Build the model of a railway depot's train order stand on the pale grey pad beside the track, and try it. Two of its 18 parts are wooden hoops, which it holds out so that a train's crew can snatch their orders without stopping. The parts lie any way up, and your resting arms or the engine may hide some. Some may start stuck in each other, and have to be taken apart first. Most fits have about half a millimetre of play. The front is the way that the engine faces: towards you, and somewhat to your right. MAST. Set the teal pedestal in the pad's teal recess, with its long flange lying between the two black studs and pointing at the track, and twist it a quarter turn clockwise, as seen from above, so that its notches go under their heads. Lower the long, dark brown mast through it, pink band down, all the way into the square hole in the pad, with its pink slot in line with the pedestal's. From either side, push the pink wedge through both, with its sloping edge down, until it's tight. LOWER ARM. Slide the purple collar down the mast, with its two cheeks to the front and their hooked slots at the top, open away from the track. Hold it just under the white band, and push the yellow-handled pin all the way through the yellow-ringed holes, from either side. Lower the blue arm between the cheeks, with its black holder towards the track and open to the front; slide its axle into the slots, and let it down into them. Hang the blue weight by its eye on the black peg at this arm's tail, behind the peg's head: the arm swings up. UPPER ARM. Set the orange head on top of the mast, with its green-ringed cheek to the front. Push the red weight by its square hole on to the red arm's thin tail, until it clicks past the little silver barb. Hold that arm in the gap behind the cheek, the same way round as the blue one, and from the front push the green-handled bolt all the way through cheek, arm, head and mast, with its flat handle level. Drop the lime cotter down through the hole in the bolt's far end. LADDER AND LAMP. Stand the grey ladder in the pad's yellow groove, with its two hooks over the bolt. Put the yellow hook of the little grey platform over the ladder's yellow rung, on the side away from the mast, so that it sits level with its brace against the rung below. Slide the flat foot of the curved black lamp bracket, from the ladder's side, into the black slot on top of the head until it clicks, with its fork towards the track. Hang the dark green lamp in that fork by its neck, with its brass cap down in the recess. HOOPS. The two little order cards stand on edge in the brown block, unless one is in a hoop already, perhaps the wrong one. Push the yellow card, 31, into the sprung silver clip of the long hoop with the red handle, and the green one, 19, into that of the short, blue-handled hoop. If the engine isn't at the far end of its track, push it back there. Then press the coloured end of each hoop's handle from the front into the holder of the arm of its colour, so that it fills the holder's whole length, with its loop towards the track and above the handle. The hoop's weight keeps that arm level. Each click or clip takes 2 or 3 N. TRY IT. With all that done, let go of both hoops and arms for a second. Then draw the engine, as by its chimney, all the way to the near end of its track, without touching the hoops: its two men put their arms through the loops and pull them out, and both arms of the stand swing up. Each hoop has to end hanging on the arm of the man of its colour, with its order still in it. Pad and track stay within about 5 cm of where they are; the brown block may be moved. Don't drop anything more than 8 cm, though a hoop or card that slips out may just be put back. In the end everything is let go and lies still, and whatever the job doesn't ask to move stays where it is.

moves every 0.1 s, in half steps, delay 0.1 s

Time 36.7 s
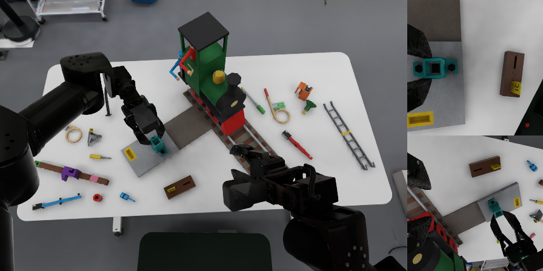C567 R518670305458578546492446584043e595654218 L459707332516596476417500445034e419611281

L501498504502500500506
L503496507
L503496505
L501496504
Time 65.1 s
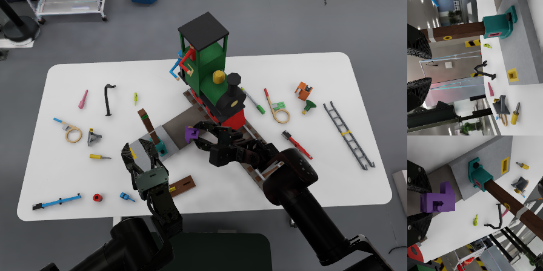C567 R491702340427548548511438578028e579658234 L448677322453520586412481457030e410658214

L438514485485514511500
L439512489485516511500
L435516491483518513500
L434514493485516513500
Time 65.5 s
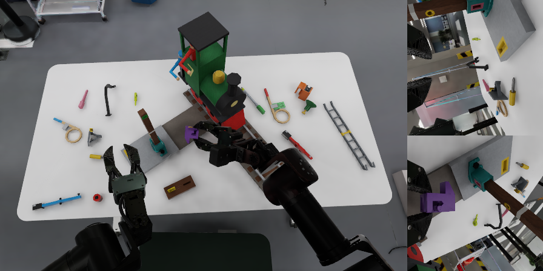C567 R491702340427548548511438578028e579658234 L436680319462526589409470470030e395648210

L437516499484516509500
L435520507483516505500
L429516510482516507500
L431520518481514502500
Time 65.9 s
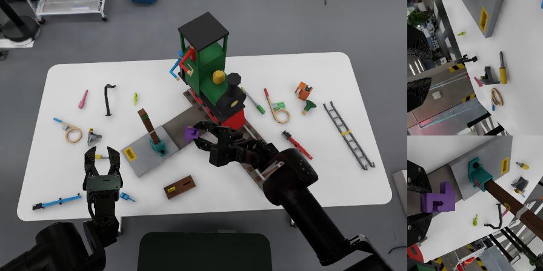C567 R491702340427548548511438578028e579658234 L424684320471535589409462486030e381632210

L433522529482512498500
L432522535482510498500
L455514521488506500500
L461512531491502494500
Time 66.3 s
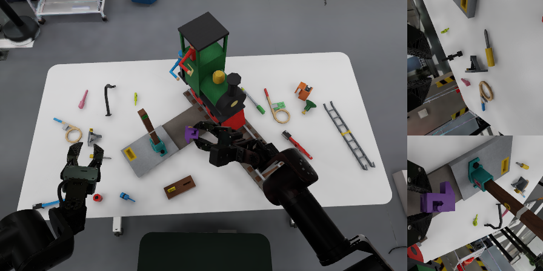C567 R491702340427548548511438578028e579658234 L411688325479547586408462499030e373618213

L462522543486504487500
L446518556484504489500
L464508537489502494500
L467508540491498492500
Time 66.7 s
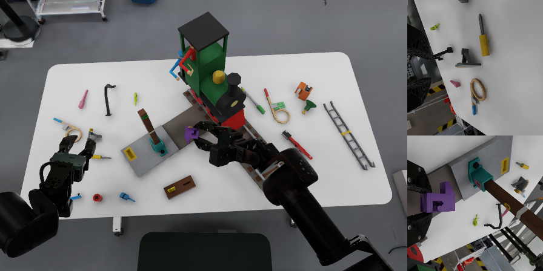C567 R491702340427548548511438578028e579658234 L404692332486556581405468505030e372616216

L470520549487500485500
L458518565485500483500
L472506547492498488500
L474508546492498488500
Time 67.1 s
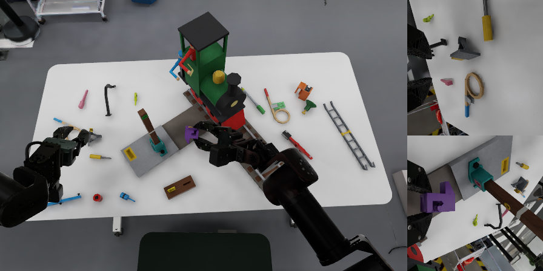C567 R491702340427548548511438578028e579658234 L397696341491565576403477509030e374619221

L476524548485502485500
L460518563485500483500
L476504548494498489500
L474508546492498490500
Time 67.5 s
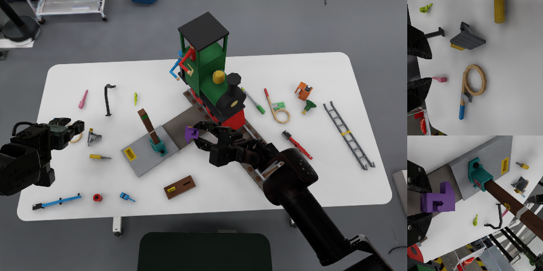C567 R491702340427548548511438578028e579658234 L392700350499572570401488511030e378624229

L478522547486502487500
L470514555490500488500
L478508547492500488500
L489506524495498493500
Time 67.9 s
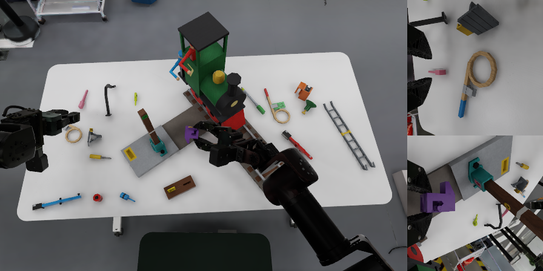C567 R491702340427548548511438578028e579658234 L387704359505577564401497512030e382626239

L496508520
L502516519498500498500
L502518519
L502512519
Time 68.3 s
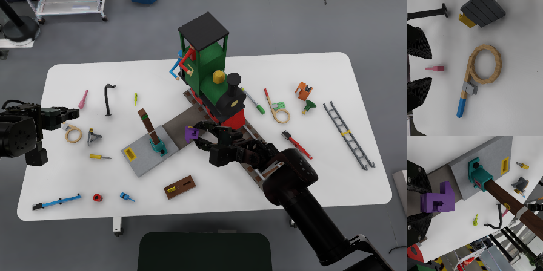C567 R491702340427548548511438578028e579658234 L385706362507578562401499512030e386627244

L503512513498500498500
L503510513
L501508515
L501510513
